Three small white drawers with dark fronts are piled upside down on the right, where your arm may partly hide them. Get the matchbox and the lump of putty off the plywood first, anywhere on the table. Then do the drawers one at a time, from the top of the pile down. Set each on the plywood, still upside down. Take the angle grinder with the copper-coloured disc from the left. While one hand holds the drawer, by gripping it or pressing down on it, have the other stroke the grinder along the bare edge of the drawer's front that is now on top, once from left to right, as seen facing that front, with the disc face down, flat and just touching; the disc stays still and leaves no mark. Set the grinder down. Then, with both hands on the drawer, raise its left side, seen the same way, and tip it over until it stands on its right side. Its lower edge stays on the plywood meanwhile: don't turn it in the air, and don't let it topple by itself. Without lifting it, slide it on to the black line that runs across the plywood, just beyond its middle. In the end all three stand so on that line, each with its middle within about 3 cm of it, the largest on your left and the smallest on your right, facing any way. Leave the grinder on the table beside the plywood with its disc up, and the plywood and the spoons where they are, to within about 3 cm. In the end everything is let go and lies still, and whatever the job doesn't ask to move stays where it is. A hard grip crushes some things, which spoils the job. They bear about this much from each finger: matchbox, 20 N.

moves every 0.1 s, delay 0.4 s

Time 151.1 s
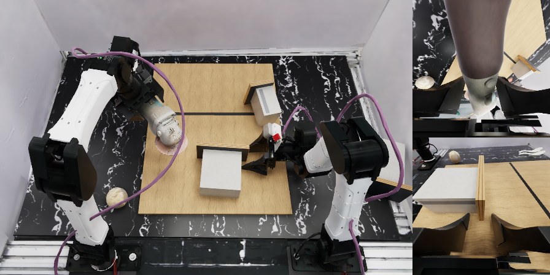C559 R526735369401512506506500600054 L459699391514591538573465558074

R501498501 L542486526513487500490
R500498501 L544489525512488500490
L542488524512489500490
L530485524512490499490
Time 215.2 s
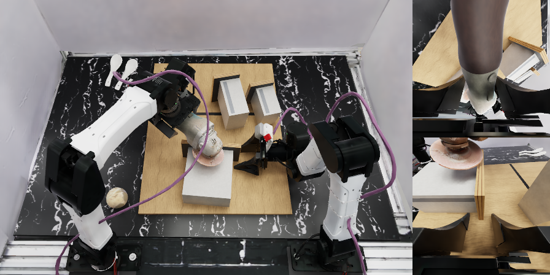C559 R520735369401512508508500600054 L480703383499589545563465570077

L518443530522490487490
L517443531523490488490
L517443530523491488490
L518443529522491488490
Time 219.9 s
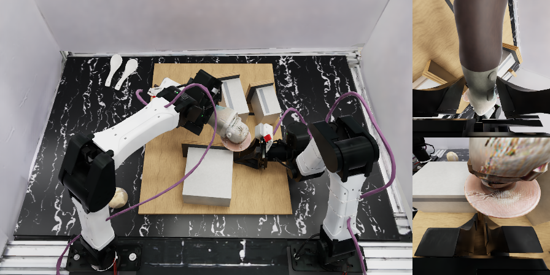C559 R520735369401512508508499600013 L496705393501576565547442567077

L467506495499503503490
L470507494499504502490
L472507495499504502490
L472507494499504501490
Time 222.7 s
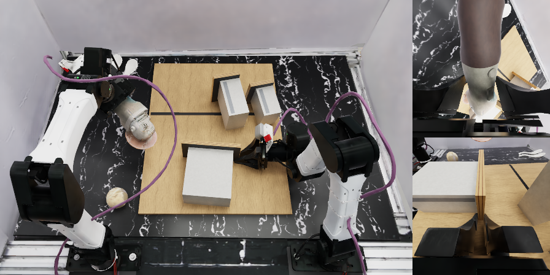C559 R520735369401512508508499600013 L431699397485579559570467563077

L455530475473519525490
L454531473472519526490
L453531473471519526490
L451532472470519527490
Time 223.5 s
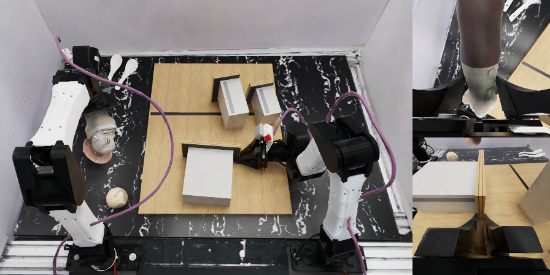C559 R520735369401512508508499600013 L411705395467582546589511544077

L462556466467513525490
L471557468469511521490
L478554470472509518490
L481549471475506516490
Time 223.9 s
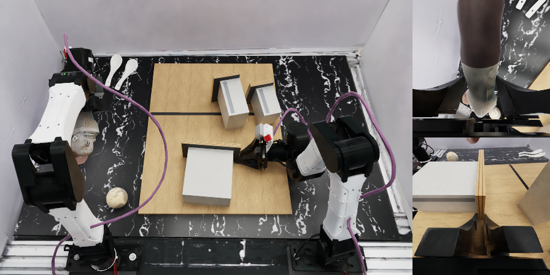C559 R520735369401512508508499600013 L401707395457578546590532530077

L482544470477504515490
L483542469478503514490
L484541467478503513490
L484537465477503512490
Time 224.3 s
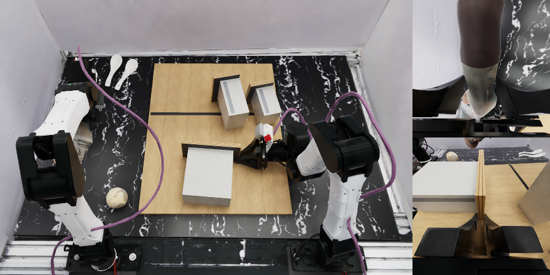C559 R520735369401512508508499600013 L397717395452577542588544520077

L485536464476503512490
L485535464476502512490
L486536463476502512490
L486537462476502511490
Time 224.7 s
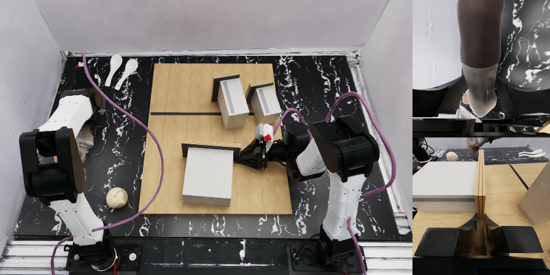C559 R520735369401512508508499600013 L396722396451576544587545519077

L484538462476502511490
L482538462475502511490
L484537461475502510490
L484536460475502510490
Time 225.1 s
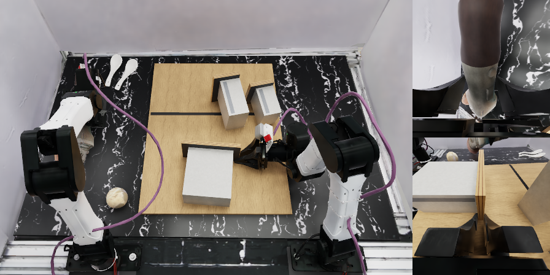C559 R520735369401512508508499600013 L396724397450575544587546519077

L484534458475501510490
L484533458475501510490
L484533457475501509490
L484533457475501509490
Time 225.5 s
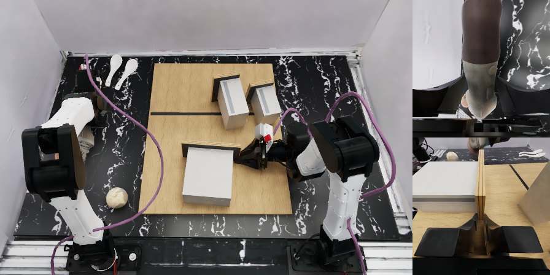C559 R520735369401512508508499600013 L395725398450574545586547519077

L485532458475501509490
L487526462478500508490
L490516469482500506490
L495507478487500504490
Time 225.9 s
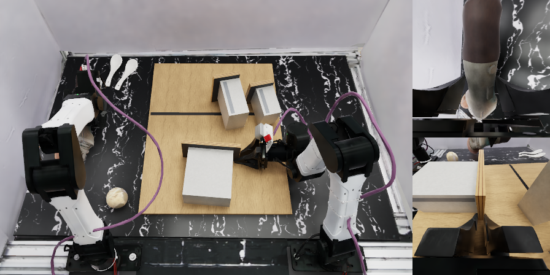C559 R520735369401512508508499600013 L395726397450574545586548518076

L496507480489500503490
L498506482490500502490
L500506484492500500490
L501506487493500499490
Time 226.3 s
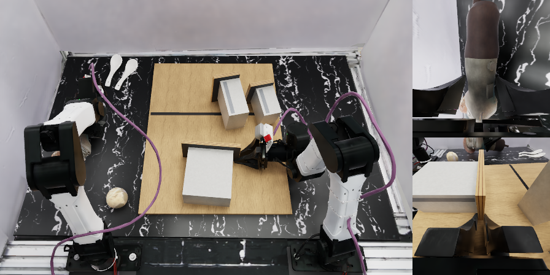C559 R520735369401512508508499600013 L392732392446576537583554512076

L502505490495500499490
L503505493496500498490
L503504495497500498490
L504504496498500498490
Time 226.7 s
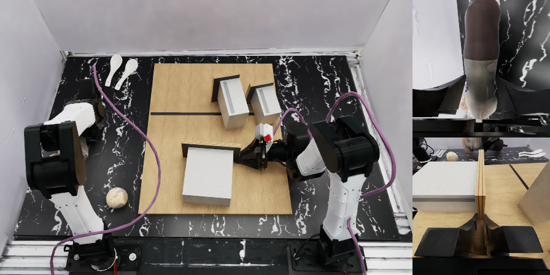C559 R520735369401512508508499600013 L391732390443576533582557509076

L504504497
L504504498
L504504498
L503504499
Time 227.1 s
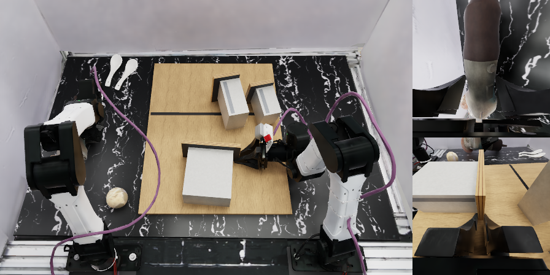C559 R520735369401512508508499600013 L390732388443576531581558508076

L503503499
L503503499
L503503499
L503503499
L503503499
L503503499
L503503499
L503503499
L503503499
L503503499
L503500499499500498514
L503497499499500498514
L503497500499500498514
L501495507503501499500
L503496511505501492500
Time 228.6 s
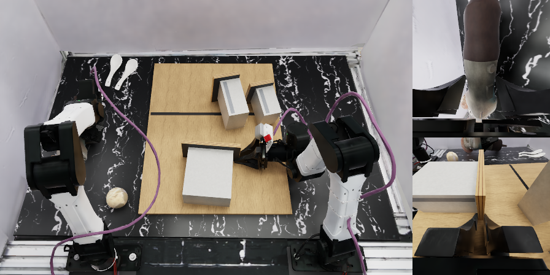C559 R520735369401512508508499600013 L390732388443576530581558508076

L505498514506501485500
L507497515507501478500
L507492519508501474500
L507490522509501473500
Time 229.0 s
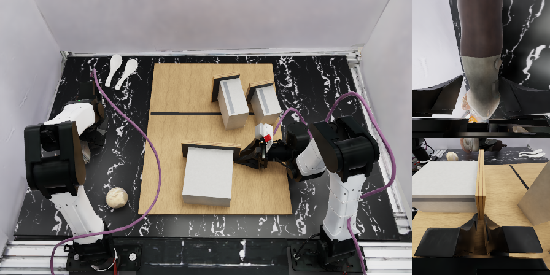C559 R520735369401512508508499600013 L392734384444579525583556505090

L508488524511501472500
L506489525513501472500
L504490526514501473500
L504491527515501472500
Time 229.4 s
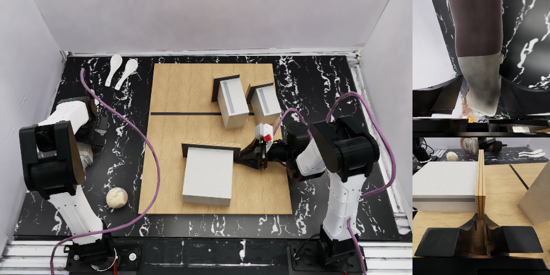C559 R520735369401512508508499600013 L394736382460589522592539507091

L505491528515501472500
L505493528515501471500
L506495528515502470500
L506495528515503470500
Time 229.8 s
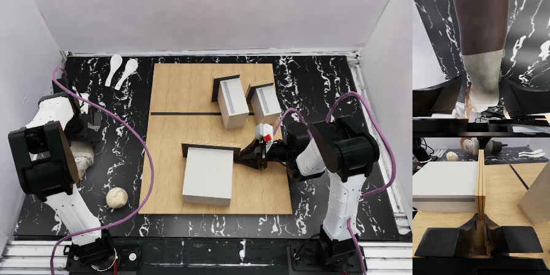C559 R520735369401512508508499600013 L395736381483596523598514512091

L504493528516503470500
L502491528517503470500
L501490528517503470500
L500490528517503470500
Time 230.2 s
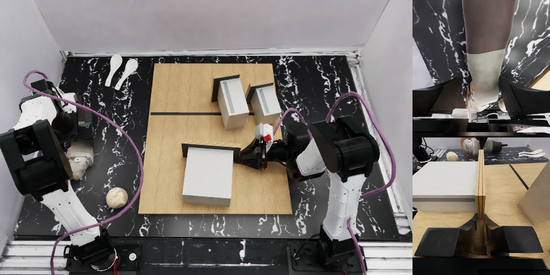C559 R520735369401512508508498600013 L396736381507596526598488518090

L499489527517503471500
L503491526517503477500
L506493525516503484500
L508494524516503489500
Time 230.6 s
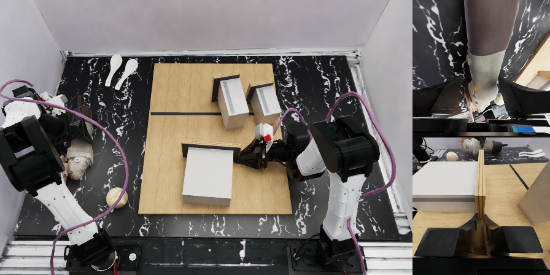C559 R520735369401512508508498600013 L396736381532590530590461522090

L510495525515503491500
L509496524514502492500
L508497522513502493500
L507498522513502493500
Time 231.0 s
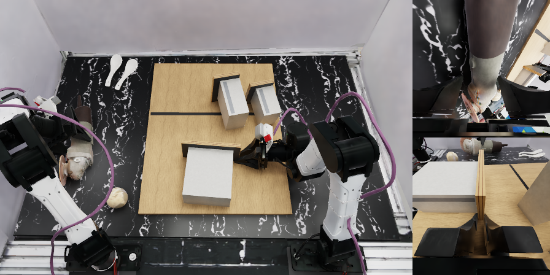C559 R520735369401512508508498600013 L397736382547582533580445522090

L507498521513502494500
L506498521513502494500
L506499521512502494500
L506499519511502494500
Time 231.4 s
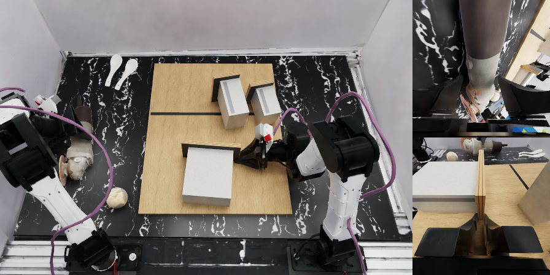C559 R520735369401512508508498600013 L398735383549580534579442521090

L505499516509502495500
L504497512508502496500
L503498509506501498500
L501499505503501499500
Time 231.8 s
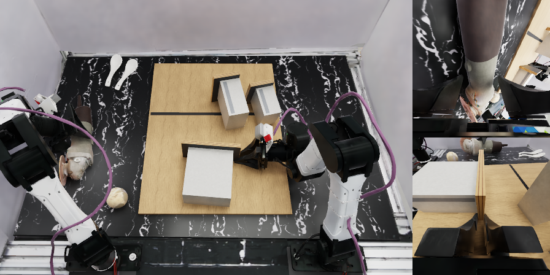C559 R520735369401512508508498600013 L398735385551578537578440518090

L501499502
hold
hold
hold
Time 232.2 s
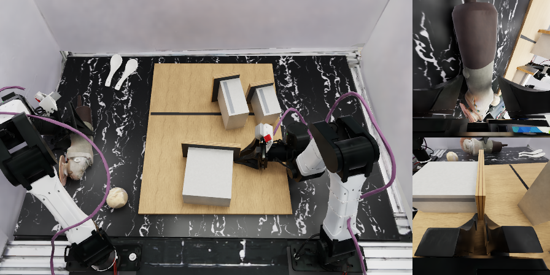C559 R520735369401512508508498600013 L399735388553574542576437514090

L501500499499500500460
L501500499499500500460
L501499499499500500460
L502497499499500499460
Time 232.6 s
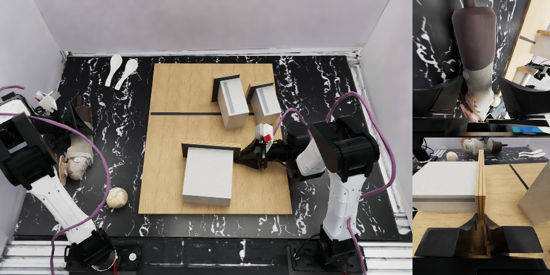C559 R520735369401512508508498600013 L399734389554573543576436513090

L502497499499500499460
L502497499500500499460
L504498501498499507490
L506499501495499514490
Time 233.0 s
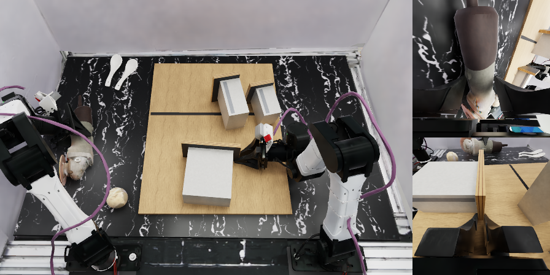C559 R520735369401512508508498600013 L398735389553573543577437512072

L508498501494499521490
L510498501493498526490
L511498501494498528490
L511498501494498528490
L511498500494498528490
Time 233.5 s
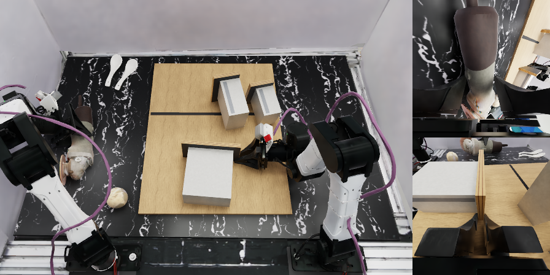C559 R520735369401512508508498600013 L398735389552575542578439513072

L511499500495497528490
L511499500496497527490
L511499499496497527490
L511499499496497527490
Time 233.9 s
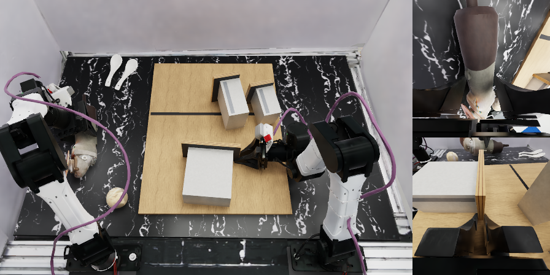C559 R520735369401512508508498600013 L401735389528589535593465515072

L511499499497497527490
L511500499497497526490
L510500498498497526490
L510500498498497526490
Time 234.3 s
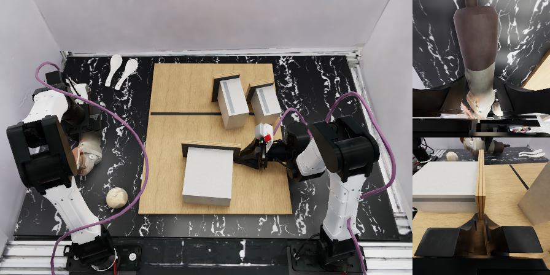C559 R520735369401512508508498600013 L403735390506595530598489514072

L510500498499496526490
L508500498499495527490
L507499498499495526490
L504499498500495520490
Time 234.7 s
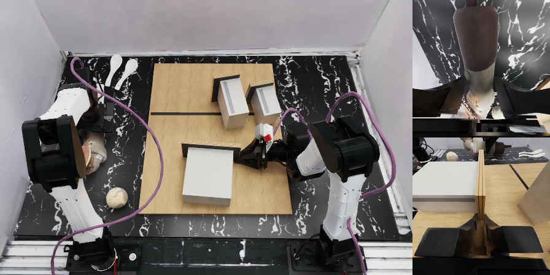C559 R520735369401512508508498600013 L407735390478594525597520511072

L504498498501495520490
L504498498500495521490
L503498498501495517490
L503497499501495520490
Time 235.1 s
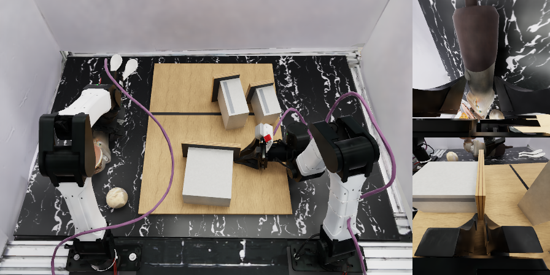C559 R520735369401512508508498600013 L410735390455586523589544508072

L504497498501496521490
L503498499502496518490
L501497499503496512490
L499497499503497506490
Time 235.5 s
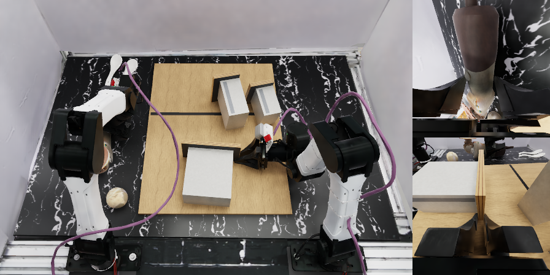C559 R520735369401512508508498600013 L412735390440577521580560507072

L499497500503497503490
L499498500503497503490
L499498500503497503490
L499498500503497503490
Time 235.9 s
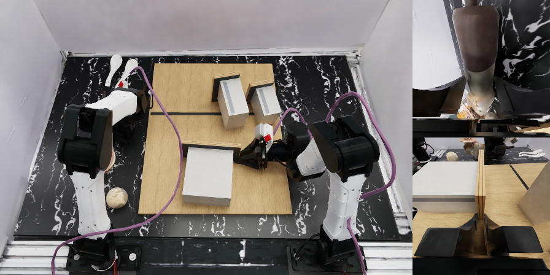C559 R520735369401512508508498600013 L413735390430568521571571507072

L499498500503498502490
L499498500502498501490
L499498500
L499498500
L499498500
